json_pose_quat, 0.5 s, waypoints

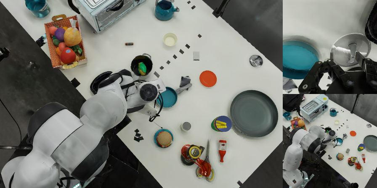R 564 -118 21, 20 15 -97, -20 97 11, 60. Camera 306 -243 1179, 20 11 -97, 49 -87 0
{"arm": {"position": [0.564, -0.118, 0.021], "rotation": [0.106, -0.097, 0.988, 0.064], "gripper": 0.060}}

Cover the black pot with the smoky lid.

{"arm": {"position": [0.566, -0.117, 0.023], "rotation": [0.019, -0.103, 0.994, 0.011], "gripper": 0.020}}
